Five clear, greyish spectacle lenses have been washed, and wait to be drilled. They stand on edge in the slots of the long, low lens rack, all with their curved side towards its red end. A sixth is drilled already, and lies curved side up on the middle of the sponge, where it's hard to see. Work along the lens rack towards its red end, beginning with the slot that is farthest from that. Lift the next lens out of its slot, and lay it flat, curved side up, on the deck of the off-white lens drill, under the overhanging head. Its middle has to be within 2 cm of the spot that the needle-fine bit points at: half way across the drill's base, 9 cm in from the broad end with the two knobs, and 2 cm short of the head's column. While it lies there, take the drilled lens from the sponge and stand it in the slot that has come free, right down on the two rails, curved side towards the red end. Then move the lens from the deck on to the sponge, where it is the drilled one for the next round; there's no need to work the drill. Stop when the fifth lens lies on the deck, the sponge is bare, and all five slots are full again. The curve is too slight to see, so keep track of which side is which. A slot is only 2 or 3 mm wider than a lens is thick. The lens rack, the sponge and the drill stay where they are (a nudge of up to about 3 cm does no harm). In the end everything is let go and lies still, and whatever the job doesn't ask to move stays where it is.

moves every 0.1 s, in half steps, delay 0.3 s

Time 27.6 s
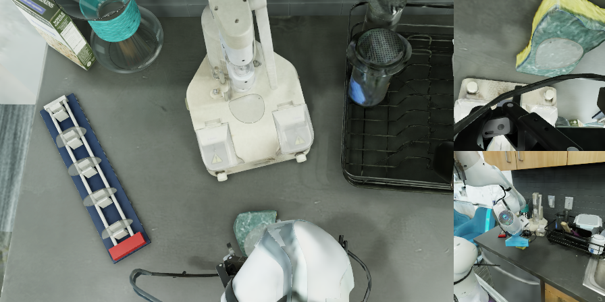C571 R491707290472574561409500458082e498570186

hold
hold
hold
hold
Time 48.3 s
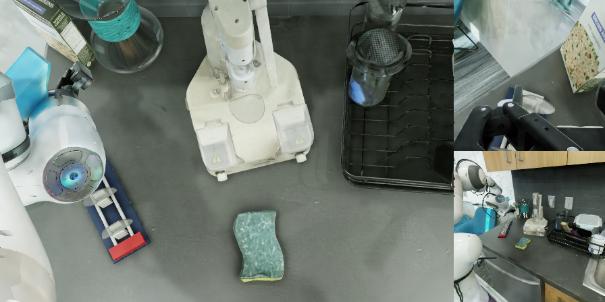C571 R406697351455563563566476571082e463598227

R555470455524448473500
R558470454524448473500
R556470453524448473500
R557472451526450474500
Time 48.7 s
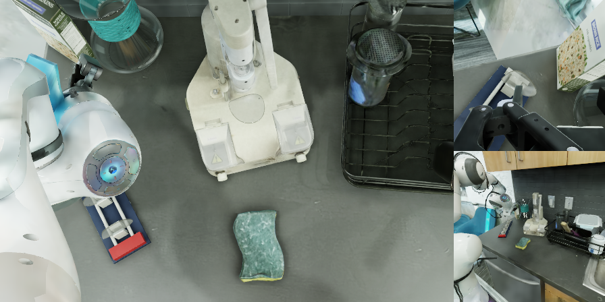C571 R414694350450563560544459580082e468593224

R557472451527450472500
R560474451527452472500
R560476451527452472500
R560476451527454470500
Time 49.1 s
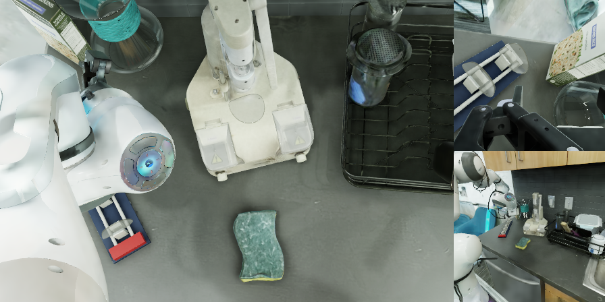C571 R422692348447562557519443580082e472589222

R561478449527454470500
R560478448527454470500
R560478448528454471500
R562480447528456471500
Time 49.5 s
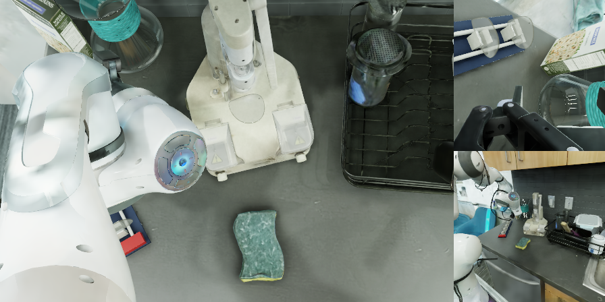C571 R431691347446563556494431572082e476586220

R562480447529456469500
R563482446528456468500
R562482447528458468500
R563484446526458467500
